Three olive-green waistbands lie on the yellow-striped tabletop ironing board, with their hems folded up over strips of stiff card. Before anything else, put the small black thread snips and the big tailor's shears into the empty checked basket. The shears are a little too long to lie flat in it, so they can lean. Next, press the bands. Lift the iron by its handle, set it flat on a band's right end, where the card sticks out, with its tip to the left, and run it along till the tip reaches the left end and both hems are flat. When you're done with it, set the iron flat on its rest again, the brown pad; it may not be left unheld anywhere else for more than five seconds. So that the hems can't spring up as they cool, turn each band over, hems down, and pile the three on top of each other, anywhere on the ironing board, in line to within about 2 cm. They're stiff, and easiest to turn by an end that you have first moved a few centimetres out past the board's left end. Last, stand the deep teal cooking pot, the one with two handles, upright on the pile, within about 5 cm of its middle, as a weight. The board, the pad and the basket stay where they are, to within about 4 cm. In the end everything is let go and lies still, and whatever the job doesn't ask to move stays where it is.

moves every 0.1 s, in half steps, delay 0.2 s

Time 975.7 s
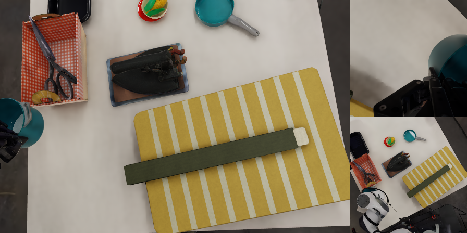C576 R389642264499600499430500572004e437530165

R601486463504506498497
R584488468504504498497
R586490467504504498497
R588490466504504500497
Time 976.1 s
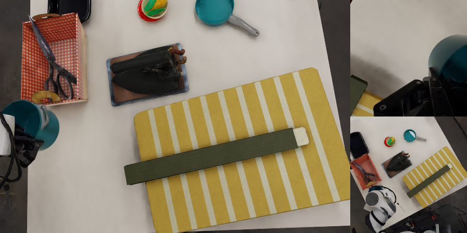C576 R401641262499600499432500573004e438529158

R599492466504506500497
R581492470504506500497
R583494471504506500497
R585494470504504500497
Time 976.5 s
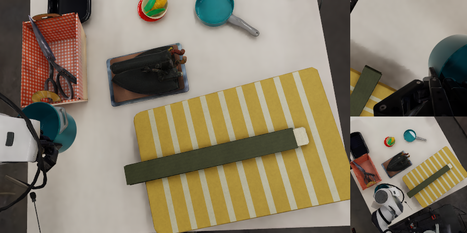C576 R413640260499600499433500574004e440528153

R595496468504504500497
R577496471504504500497
R579496470506506499497
R581498470506506499497
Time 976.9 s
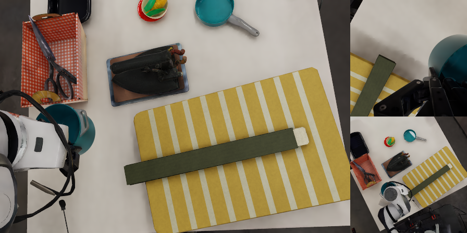C576 R424639258499600499435500576004e441527149

R593498468506506499497
R576498474506504499497
R578498475506504499497
R580500474506504499497
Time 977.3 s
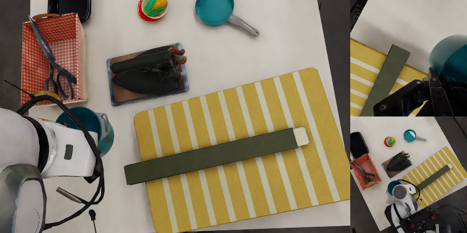C576 R436639256498600499437499577004e442527146

R593500473506504499497
R577500476506504498497
R579500477506504498497
R583500475507504497497
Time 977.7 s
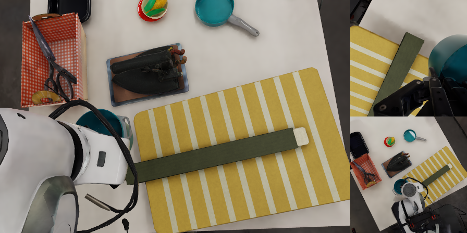C576 R447639254497600500438499579004e443527144

R593502473507504497497
R577502476507502495497
R581502476507502495497
R584504477507502495497
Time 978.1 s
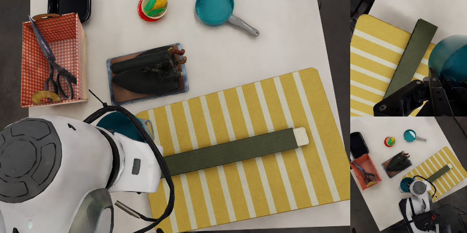C576 R459639252496600500440497580004e444527142

R596504476507504495497
R577504477504502494497
R580508478504502494497
R583510479504502494497
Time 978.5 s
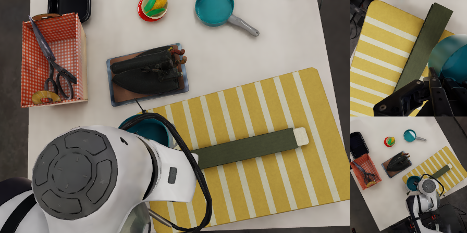C576 R470639250496600501442496581004e446527142

R595512478504504494497
R578512484504502494497
R581518487504502494497
R584522488504502494497
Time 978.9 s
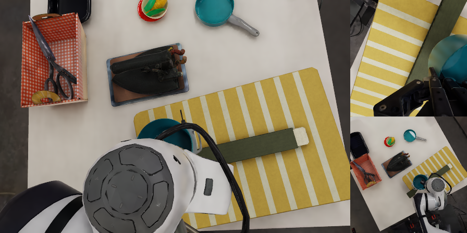C576 R481639247496600502443496582004e447527142

R591524489502502495497
R580522489
R561532495
R542538501
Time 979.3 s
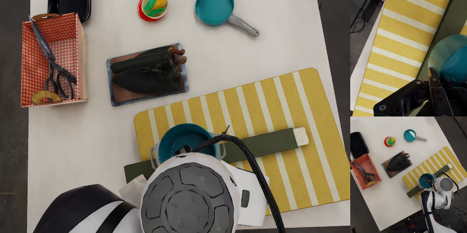C576 R492641245496600503445495583004e449527144

R529544503502500495497
R523542503
R522538499
R519532498
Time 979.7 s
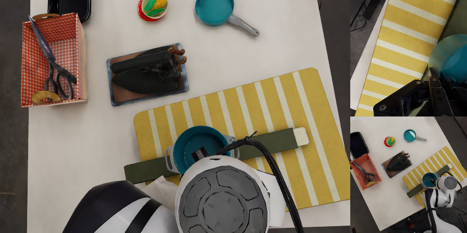C576 R497646244496600503445495583004e451527147

R516528497
R514526496
R511526495
R511526495
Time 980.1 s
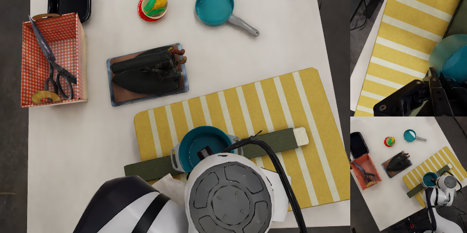C576 R499650245496600502445496583004e452527151

R508520494
R507516495
R505510496
R505508496
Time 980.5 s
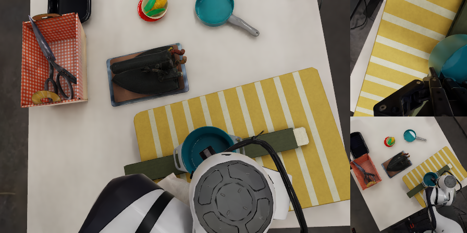C576 R500652245497600502445497583004e453528152

R504506494
R504506494
R502506495
R498504496
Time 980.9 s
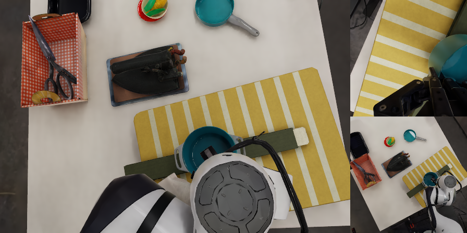C576 R501653245497600503445496583004e453528153

R497500497
R495498498
R495498498
R495498498
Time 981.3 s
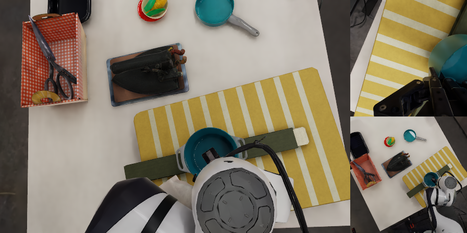C576 R501654244498600504445496583004e453528152

R495498498
R497498499
hold
hold
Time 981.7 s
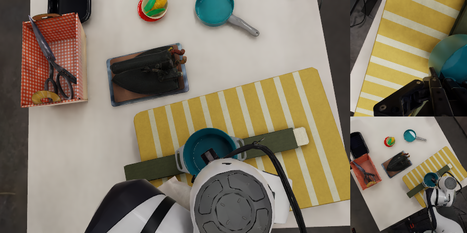C576 R501654244498600504445495583004e453528152

hold
hold
R500498500500502500523
R500498500500502500523
R500498500500502500521
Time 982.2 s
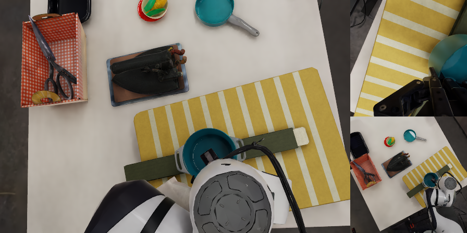C576 R501654244498600504445495583005e453528152

R500500500498502501511
hold
hold
hold
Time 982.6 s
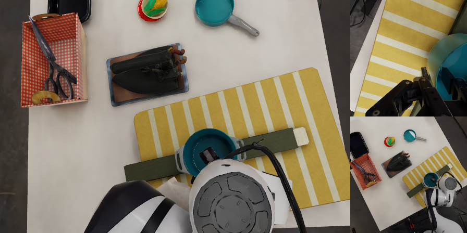C576 R501653244498600504445495583028e453528151

hold
hold
hold
hold
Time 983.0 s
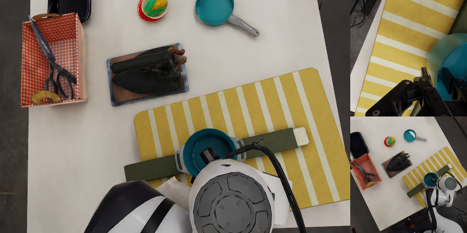C576 R501653244498600504446495584028e453528151

hold
R501484502500500500512
R502466504500500500512
R502434504500500500533
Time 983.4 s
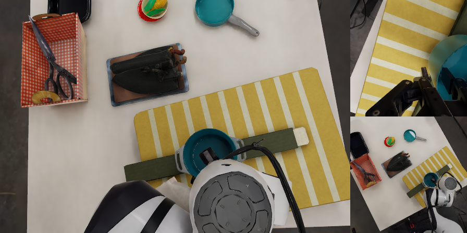C576 R500653244497600504446495584029e452528151

R502404504501498497524
R503382501501498497540
R502372499501498497538
R501406497501500497528
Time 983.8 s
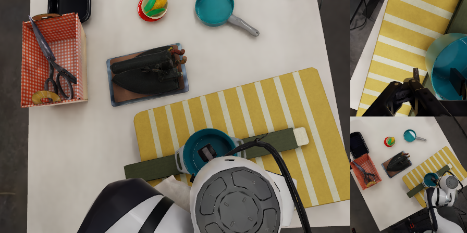C576 R500646244496600503446495584056e452527148

R503442497500500496519
R503476497500498496509
R503494497
R503500497
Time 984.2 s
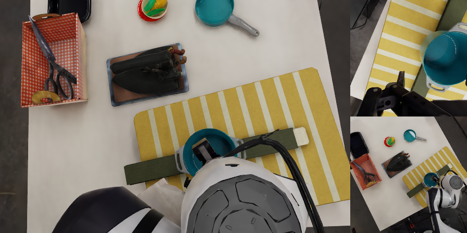C576 R500633245496600505446494584089e449527142

R503500497
R504498498
R502498499
hold
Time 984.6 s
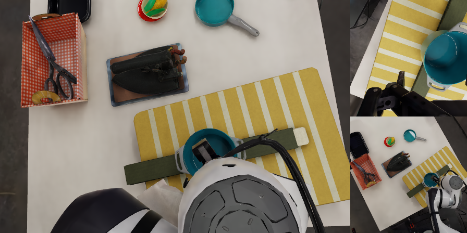C576 R500632244497600504445495584089e449527141

hold
hold
hold
hold
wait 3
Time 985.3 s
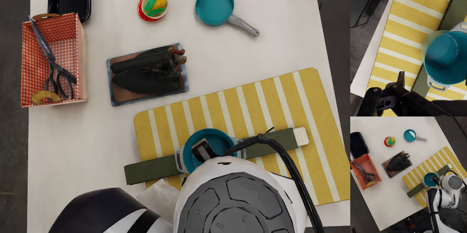C576 R500632244497600504445495583089e449527141

hold
hold
hold
hold
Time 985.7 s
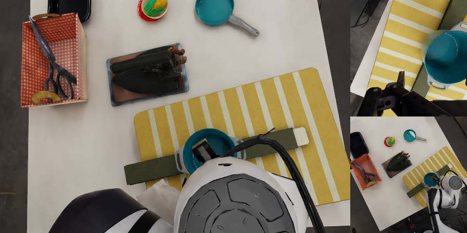C576 R501632244498600504445495583089e449527141

hold
hold
hold
hold
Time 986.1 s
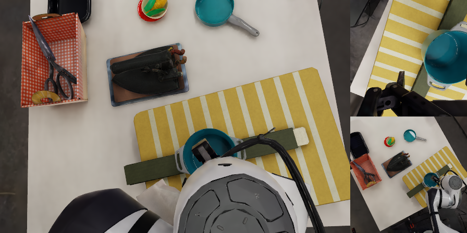C576 R501632244498600504445495583089e449527141

done
